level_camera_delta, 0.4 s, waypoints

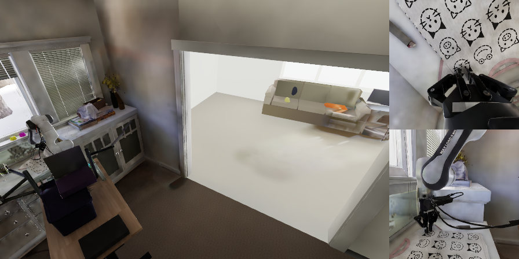R -1844 1454 1819, 0 100 0, -88 1 -47, 20. Camera 1477, 0 52 85, 100 0 0

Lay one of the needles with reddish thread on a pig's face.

R566340529500506499499
